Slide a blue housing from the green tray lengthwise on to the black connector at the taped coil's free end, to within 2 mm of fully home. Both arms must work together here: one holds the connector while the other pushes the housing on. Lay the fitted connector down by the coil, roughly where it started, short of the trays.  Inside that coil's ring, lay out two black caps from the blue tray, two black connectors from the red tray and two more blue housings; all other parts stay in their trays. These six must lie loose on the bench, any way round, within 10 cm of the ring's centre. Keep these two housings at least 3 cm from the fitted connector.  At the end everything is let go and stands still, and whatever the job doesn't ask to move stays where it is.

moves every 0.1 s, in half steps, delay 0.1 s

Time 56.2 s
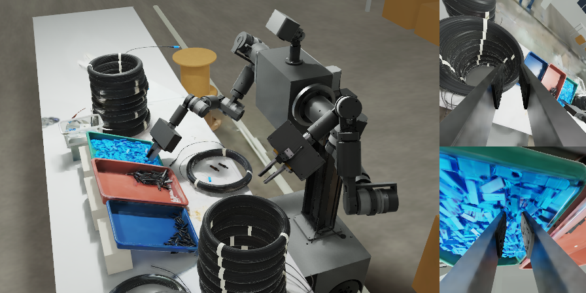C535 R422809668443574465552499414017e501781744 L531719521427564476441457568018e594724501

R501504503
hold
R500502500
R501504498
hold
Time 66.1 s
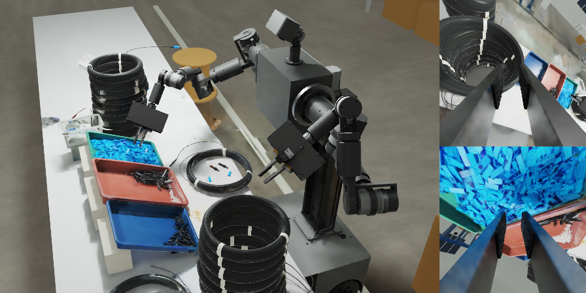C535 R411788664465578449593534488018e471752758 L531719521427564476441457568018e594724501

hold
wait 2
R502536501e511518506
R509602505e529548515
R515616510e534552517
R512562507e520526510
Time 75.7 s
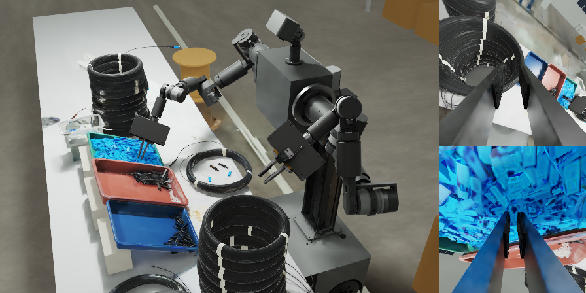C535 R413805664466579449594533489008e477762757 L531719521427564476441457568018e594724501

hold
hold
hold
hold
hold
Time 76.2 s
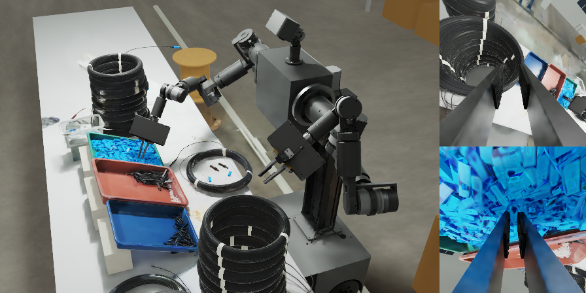C535 R413805664466579449594534489008e477762757 L531719521427564476441457568018e594724501

hold
hold
hold
R499504502
R499508504
R497508503
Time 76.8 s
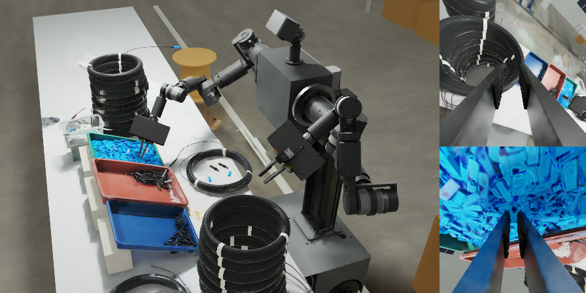C535 R413805664465578448593534489008e477762757 L531719521427564476441457568018e594724501

R497508503
R499506504
R499506504
R499504504
R499504504
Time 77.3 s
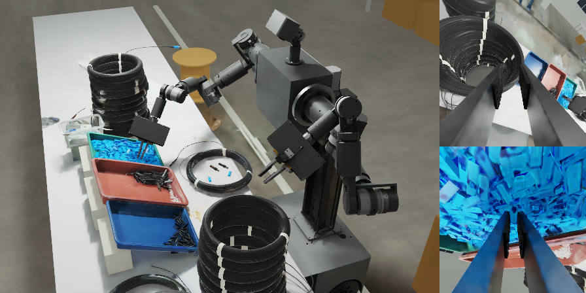C535 R412806664465578448593534489008e477762757 L531719521427564476441457568018e594724501

R499504502
R499504502
R497504503
R497506503
R499506504
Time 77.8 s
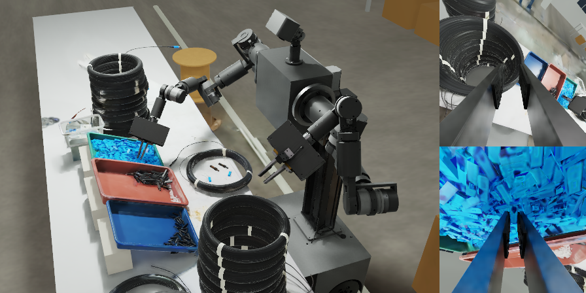C535 R412806664465578447593534489008e477762757 L531719521427564476441457568018e594724501

R499504504
R499502502509504499500
R499502502520508499500
R499500502522508498500
R500500500522508498500
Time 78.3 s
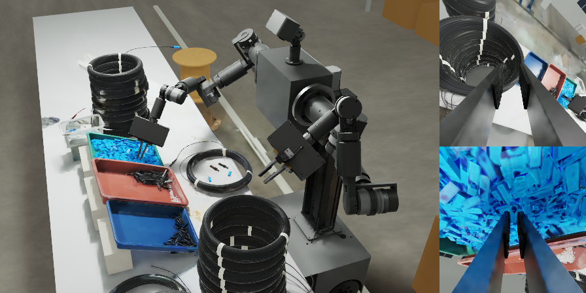C535 R412806664464583457593534489008e476760752 L531719521427564476441457568018e594724501

R500500500522508498500e494482442
R500500500522508498500e499484440
R501500498513504499500
hold
hold
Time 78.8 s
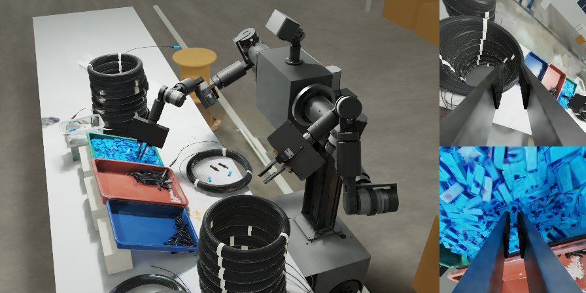C535 R412806664464589471593535489008e474755742 L531719521427564476441457568018e594724501

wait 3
R503482503
R507462505
R503474503
R500492500
hold
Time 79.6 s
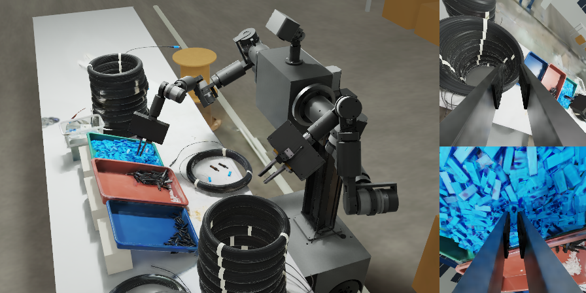C535 R412802665463589472593535489008e473753742 L531719521427564476441457568018e594724501

hold
R506466502
R511430504
R511416504
R512418507
R506452502e497492484
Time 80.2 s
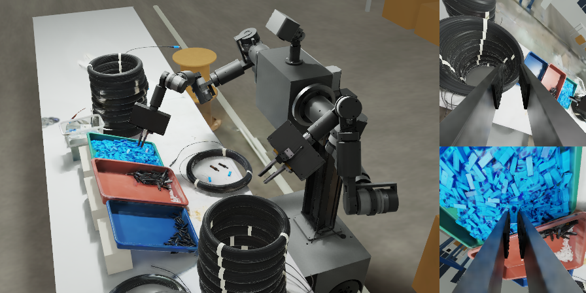C535 R415785667463589472593535489008e471750741 L531719521427564476441457568018e594724501

R500488500e505506487
R503502499
hold
hold
R524516492501500496500e507510494
R589552473504498489500e525536479
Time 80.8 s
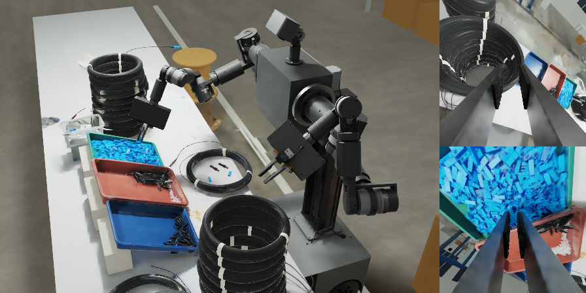C535 R419787666465590473594533489008e475754738 L531719521427564476441457568018e594724501

R668588456508494479500e552566464
R724596454510492474500e575582453
R760584460507494470500e598588449
R762556474503496469500e612582452
R733524487500500472500e609566460
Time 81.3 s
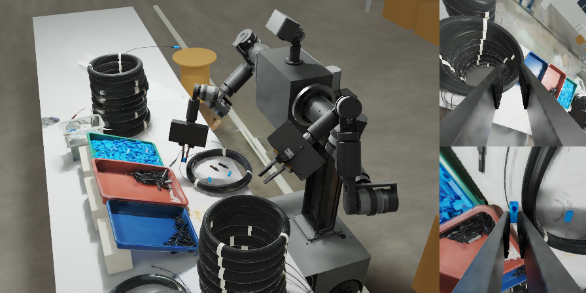C535 R481807657490597477599508493008e492769729 L531719521427564476441457568018e594724501

R679502496498502478500e590544470
R604496501497502486500e558524483
R541496498e524510494
R506500500
R500500500
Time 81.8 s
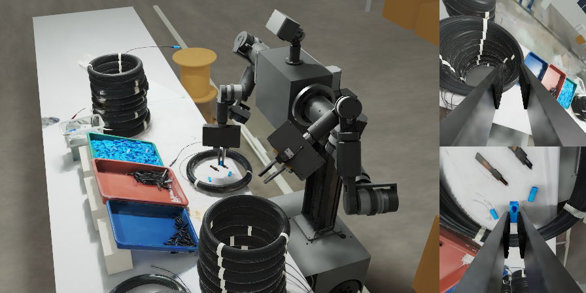C535 R500806656498597475600500492008e505777725 L531719521427564476441457568018e594724501

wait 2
R500512500
R500524500
R501528503e479500522
R499528502e472496524
R497524501
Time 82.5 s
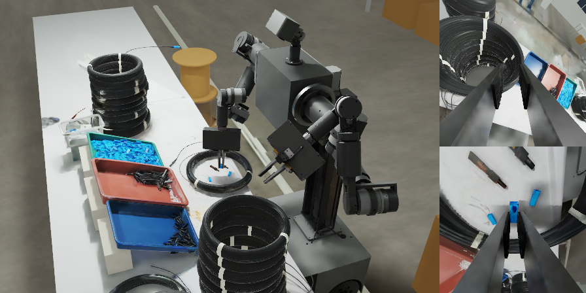C535 R500812657498597476600500492008e503777729 L531719521427564476441457568018e594724501

R500522500
R502526501
R502528501e483496517
R500528500e478494518
R497522501
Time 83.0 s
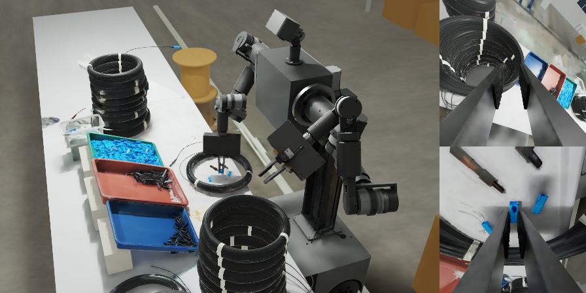C535 R500818656498597475600500492008e501778732 L531719521427564476441457568018e594724501

R500516500
R500512500
R500506500502498501510
R500502500502500501510e489494500
Re490496503
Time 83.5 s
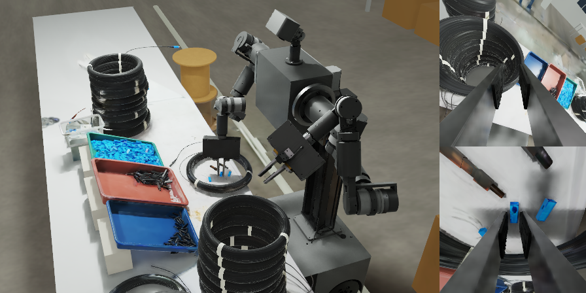C535 R500821656498597476600500492017e500777734 L531719521427564476441457568018e594724501

hold
hold
hold
R500460500
R500420500
R501408498500498500512
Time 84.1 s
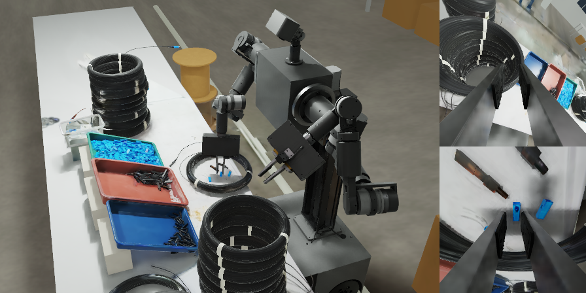C535 R500813657498597477600500491017e498775731 L531719521427564476441457568018e594724501

R501406498500498500512
R501446498e472468479
R501488498e480486501
hold
hold
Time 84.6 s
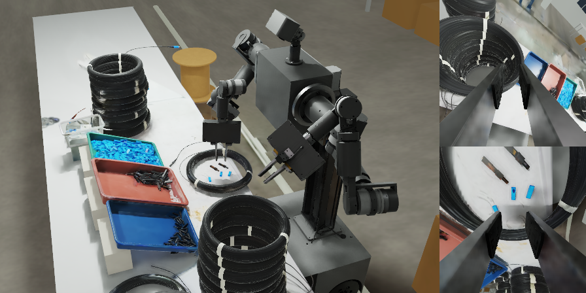C535 R500801656498597476600500493029e491768727 L531719521427564476441457568018e594724501

hold
R468510512504506501500e484496513
R388530542515518501500e449478545
R304538580520532499500e416456577
R267518609514542497500e409440596
R286494610506544496500e425436594
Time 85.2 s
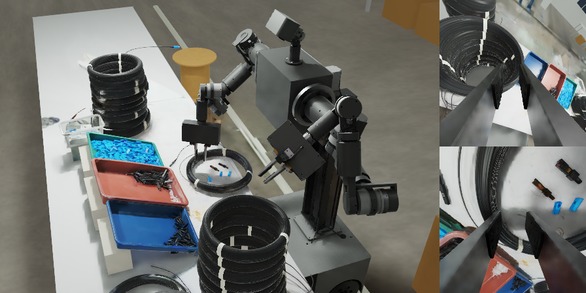C535 R459807675495599489595501468029e480761738 L531719521427564476441457568018e594724501

R355482580501532498500e453450564
R440488535498514499500e483480528
R489498507
hold
hold
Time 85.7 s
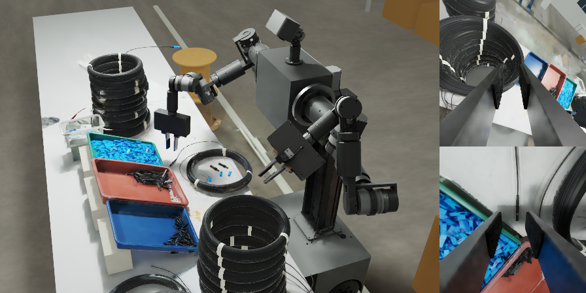C535 R446805682495599489591500458029e473755748 L531719521426563476441457568018e592723501

hold
L496492500501500503500e498500499
L482478504508500507500e484496503
L466458506517498513500e462490505
L452442510524496515500e443482509
L437430515532494518500e428478516
L426428521539492517500e415476522
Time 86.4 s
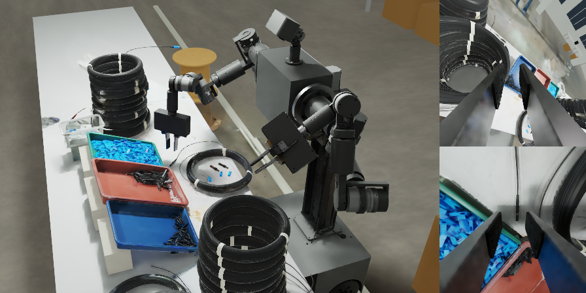C535 R446805682495599489591500458029e473755748 L518705524419557487445435553018e580720505

L413428527548494514500e402474534
L406436535555494508500e397476547
L400454544558492498500e395476557
L394476556562492489500e394478572
L393502569562492478500e398484584
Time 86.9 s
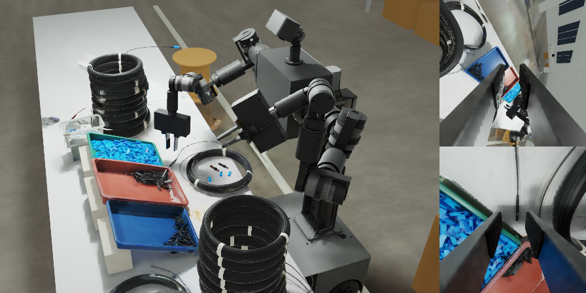C535 R446805682495599489591500458029e473755748 L495692533418557508444418512018e557715518

L397528587556494465500e405486595
L404554607551496455500e414488605
L420574624542496450500e425494609
L440588631533496446500e440500608
L462600635524496443500e452502606
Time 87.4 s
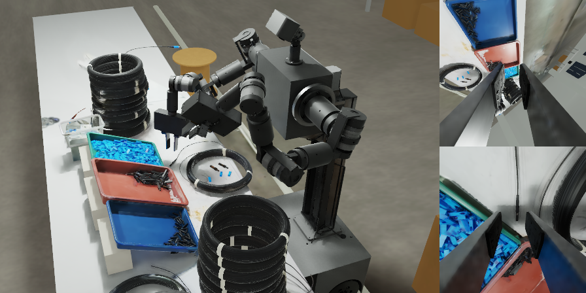C535 R446805682495599489591500458029e473755748 L471708562446577534416451476018e535712543

L485602633512498445500e464504602
L503598625505500446500e473504595
L517586604500502455500e483504579
L523572588497502463500e490506567
L521554563495502473500e494504549
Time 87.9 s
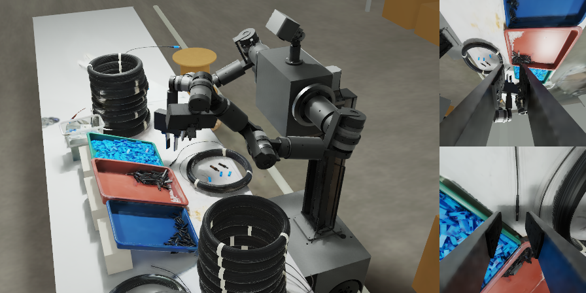C535 R446805682495599489591500458029e473755748 L472732593484591538404495474018e528713565

L515530535497502486500e498504527
L506510513e498502510
L501502503
hold
hold
